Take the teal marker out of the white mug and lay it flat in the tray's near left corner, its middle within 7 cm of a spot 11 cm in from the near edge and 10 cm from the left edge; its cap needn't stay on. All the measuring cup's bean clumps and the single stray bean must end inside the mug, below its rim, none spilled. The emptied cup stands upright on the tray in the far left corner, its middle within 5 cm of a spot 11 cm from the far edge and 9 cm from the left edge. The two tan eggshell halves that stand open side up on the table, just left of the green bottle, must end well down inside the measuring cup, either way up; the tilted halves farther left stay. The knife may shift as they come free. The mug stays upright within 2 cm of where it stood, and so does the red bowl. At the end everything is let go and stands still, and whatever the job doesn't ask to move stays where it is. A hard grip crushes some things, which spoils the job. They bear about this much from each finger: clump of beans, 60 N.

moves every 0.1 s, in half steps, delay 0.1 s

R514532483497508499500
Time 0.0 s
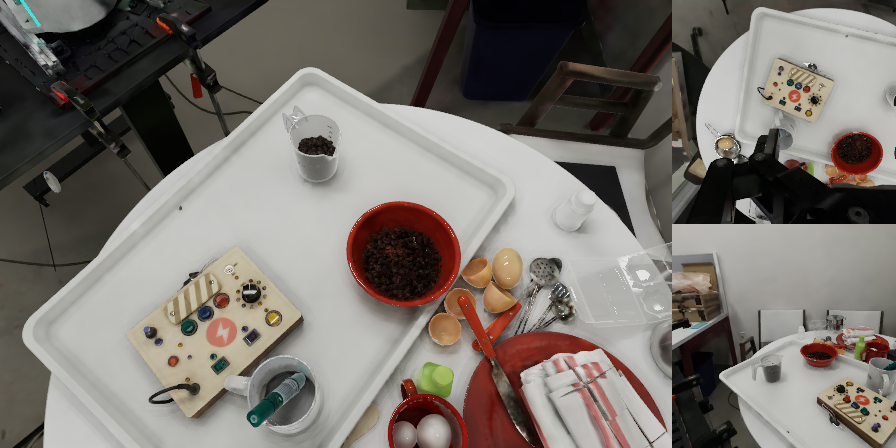C562 R435531322496600491544510589083e371465428

R527564466493516498500
R546604444487532493491
R555632428483544493491
R557646422479558492486
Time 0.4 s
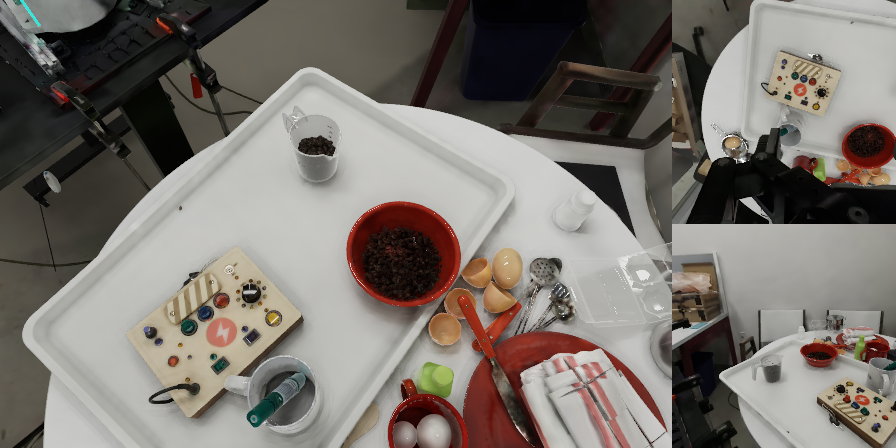C562 R440539318498599488552511585077e374465425

R556648418475566493493
R554644418470572490487
R555638420469576489492
R555634422467578487488
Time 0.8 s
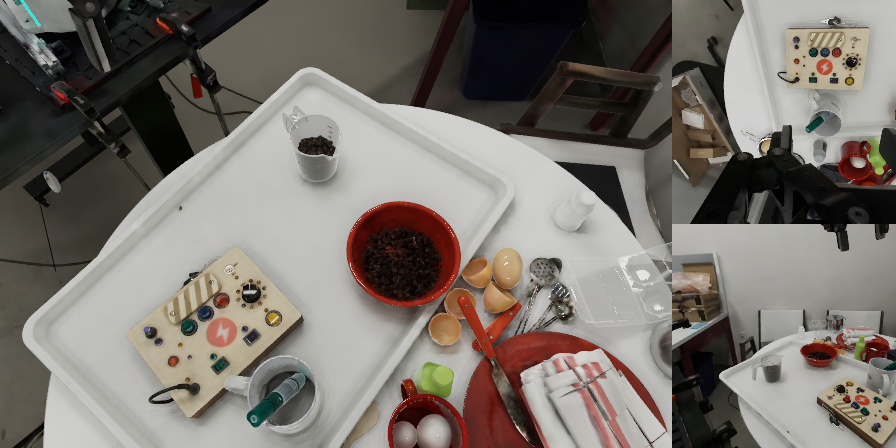C562 R448561307496597477578517561062e384465416

R556630424469580487493
R556630424468580485489
R559628419468580485494
R563628412466580485492
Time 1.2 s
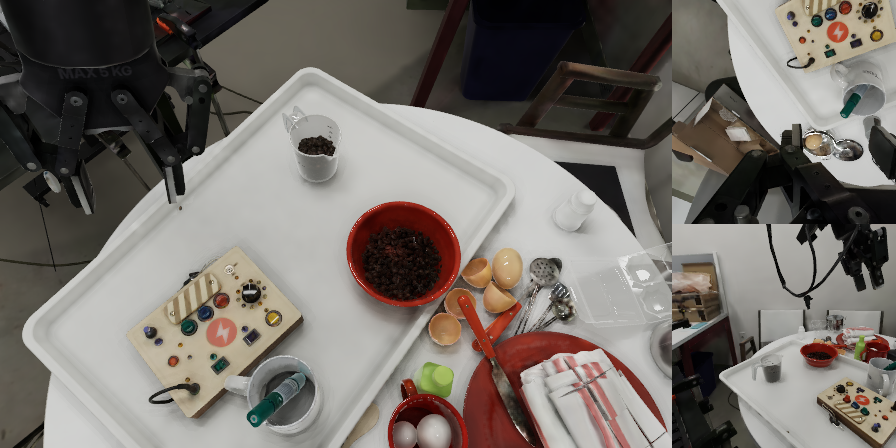C562 R455581298490593464596519521049e397468404

R569632405466580485500
R574636402466576485500
R575640397467574487500
R574642393470566490500
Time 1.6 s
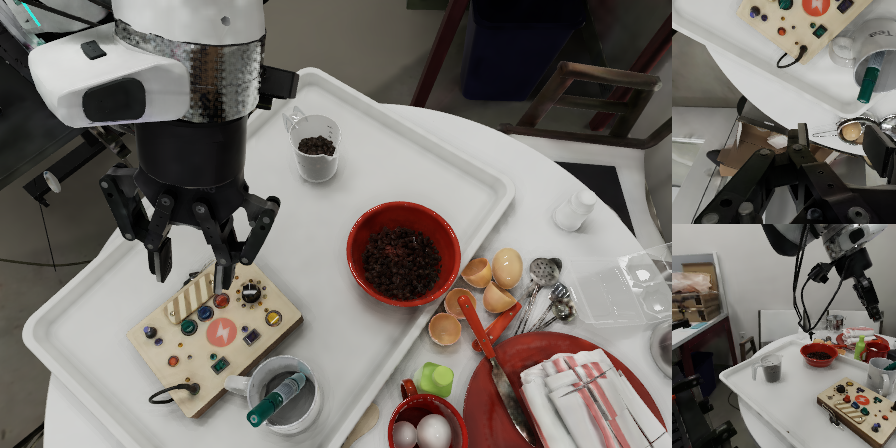C562 R463601289480588457597511478043e413479390

R571644392470560492500
R562626401476546497500
R553610413481536500500
R537568436487524500500
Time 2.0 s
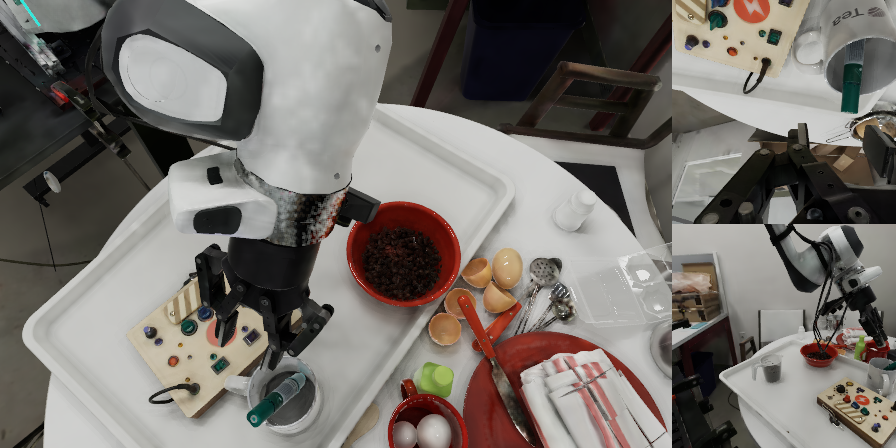C562 R472622277472584454587502451043e429496379

R524532455490514501500
R512506471494508502500
R505492484497506503500
R501490491497506503500
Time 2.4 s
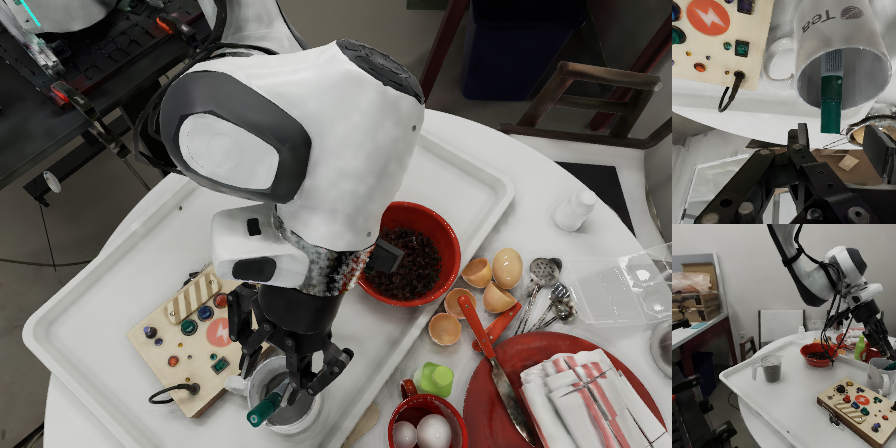C562 R475630271470583453584500446043e435506375

R500492494499506503500
hold
hold
R499504498
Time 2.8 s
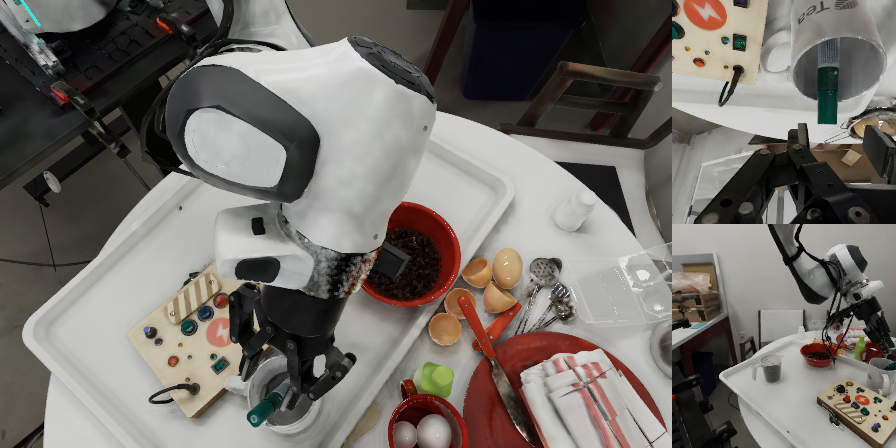C562 R476628271468582453583500444043e435507376

R497504499
hold
hold
hold
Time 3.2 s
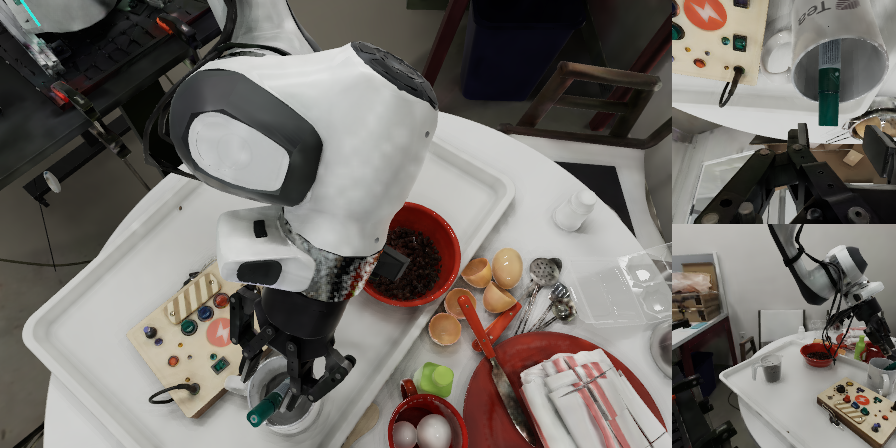C562 R475629270468582453583500444043e436507375

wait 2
R495514491
R491524484
R489532476
R490534476
R492534475
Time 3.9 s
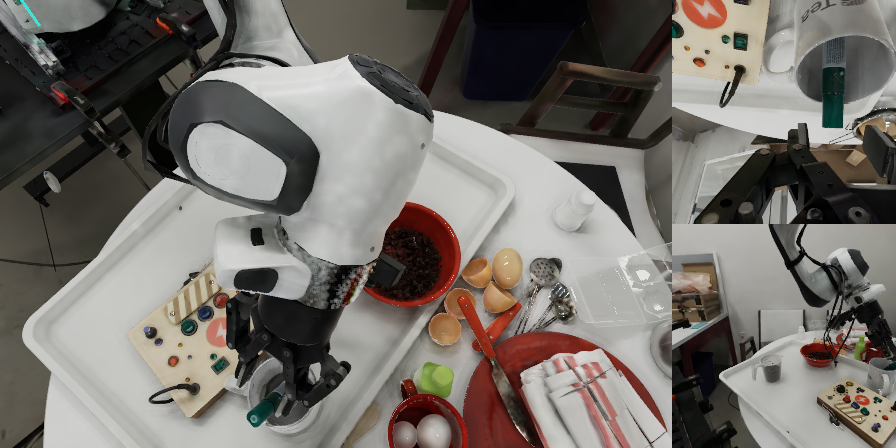C562 R474631269466582453582501443043e436509375

R497530478
R500526479
R502524480
R502522480
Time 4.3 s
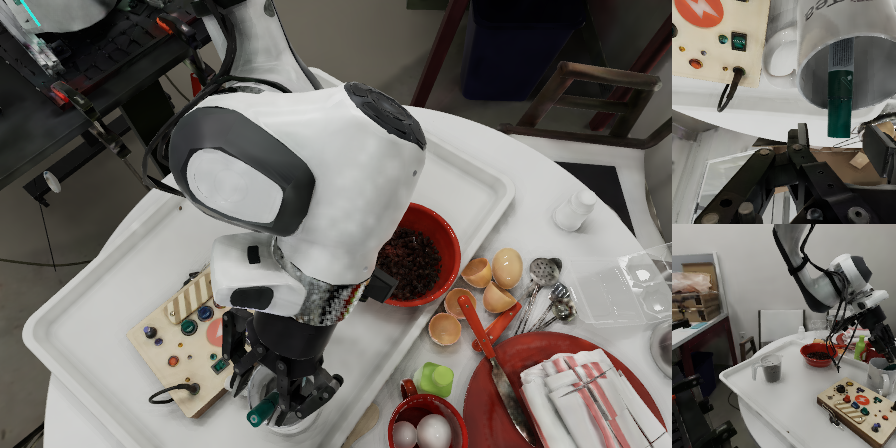C562 R472634267465581453582502442043e437512373

R500522481501496496500
R501520483501496496500
R504514486501496496500
R505512488501496496500
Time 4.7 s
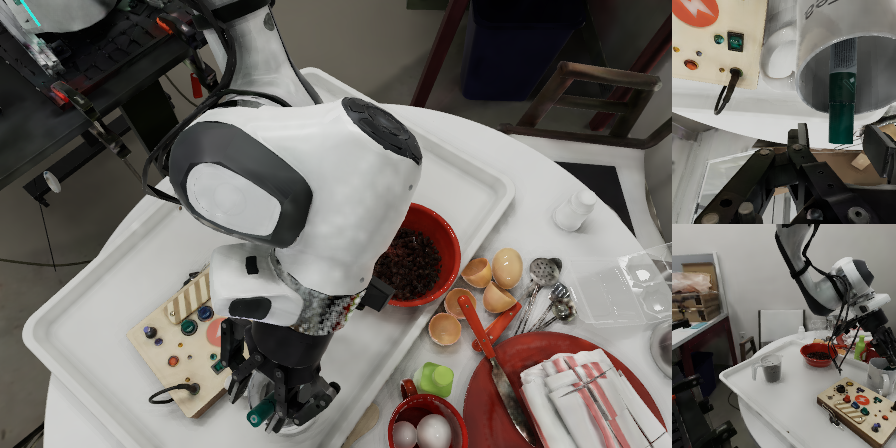C562 R471636266465581453581502442043e437514372

R507508489500496494500
R506506492501496496500
R506506492501496496500
R502506493501496496500
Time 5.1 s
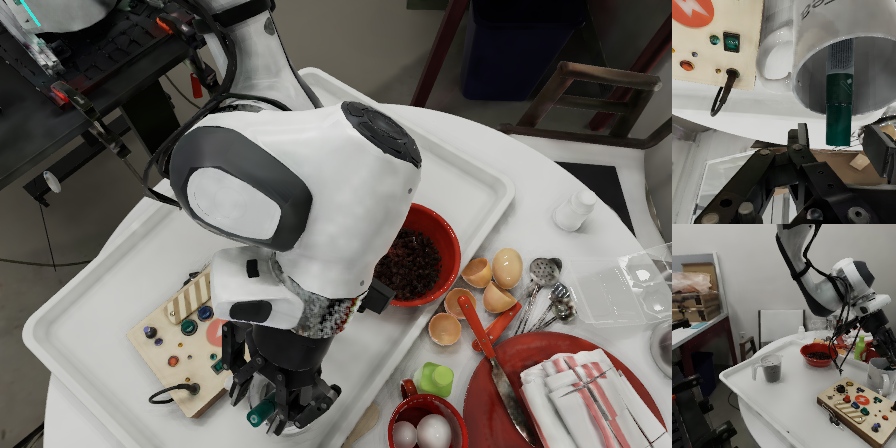C562 R472637265465581453582501442043e437515372

R501506496
R501504497
hold
R503500503
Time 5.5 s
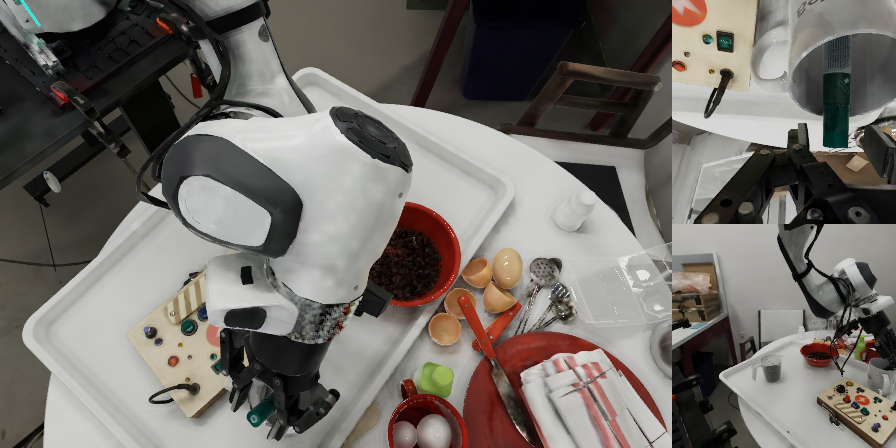C562 R472638264467582452582500443043e436515371

R503498503
R501498504
R501498504
R501498504
R501498504
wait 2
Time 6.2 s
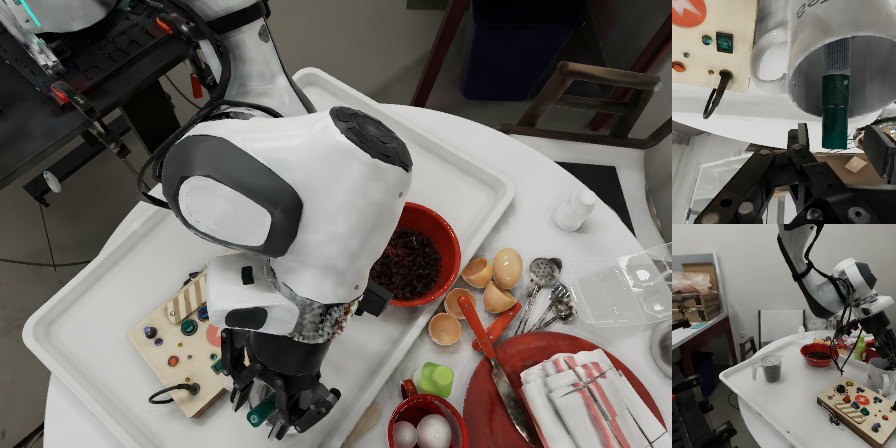C562 R472638264468582452583500444043e436515371

hold
hold
R499498503500500500460
R499498503500500500460
R499498503500500500460
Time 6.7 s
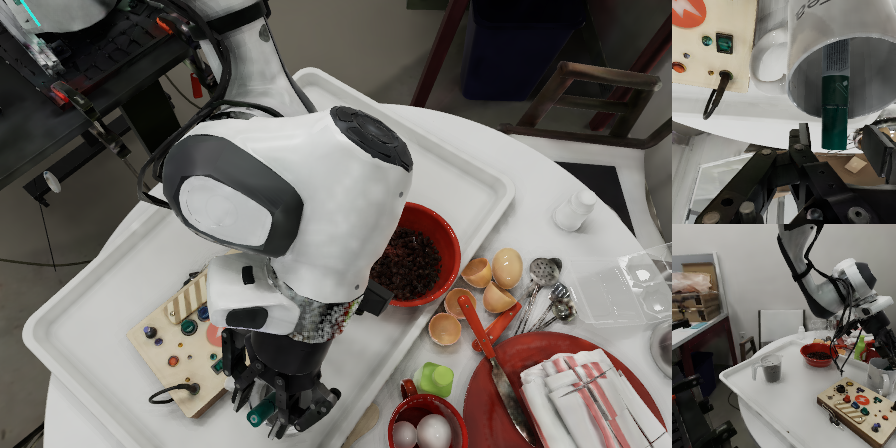C562 R472638264468582452583500444037e436515371

R499498503500500500468
R499498503500500500477
R499498503500500500481
R499498503500500500481
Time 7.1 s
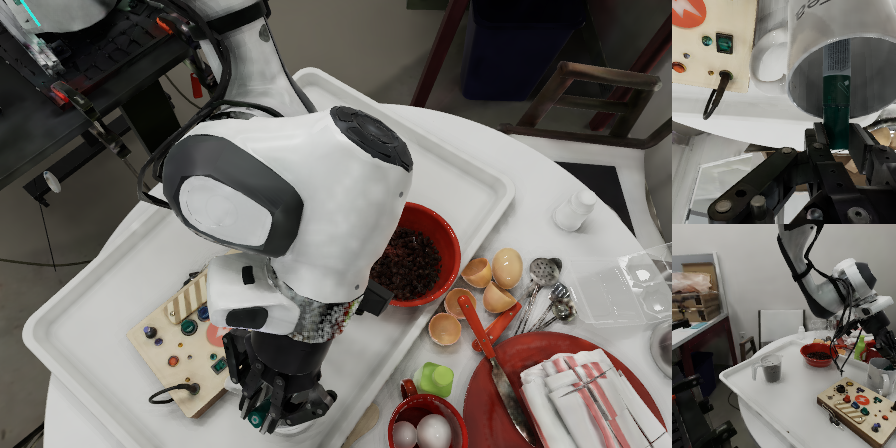C562 R472638264468582452583500444019e436515371

R499498503500500500481
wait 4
R492468494
R488436487
R481406479
R474390477
R469386480503500503490
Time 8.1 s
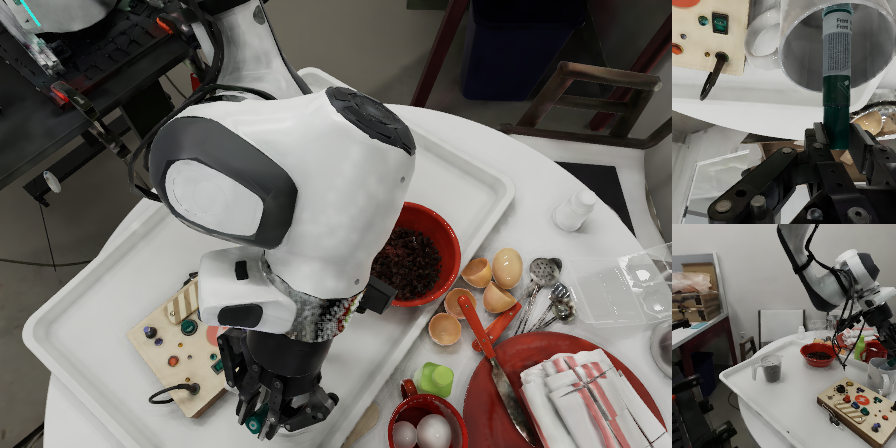C562 R473629262469582451583498445019e435511372

R469390489508498504490
R481408527513492507490
R492424561517484507490
R506452592519478509490
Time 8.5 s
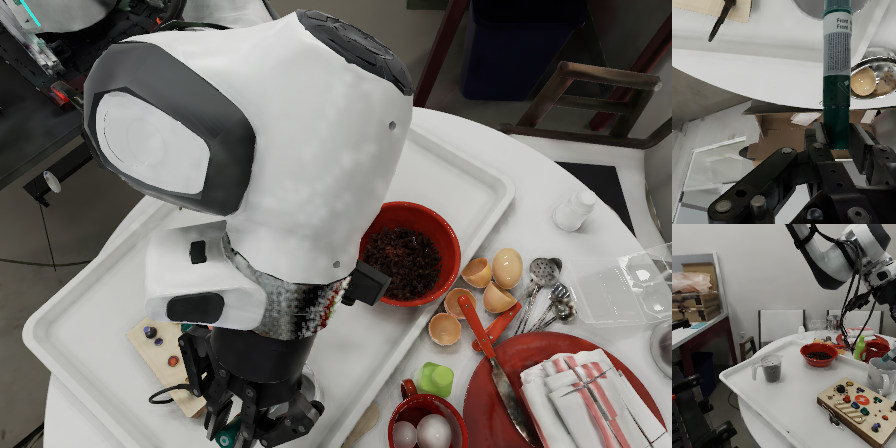C562 R470613259470581451585500448019e430501375

R510470608522474510490
R509480610523472512490
R506486609523470512490
R505490605523466514490
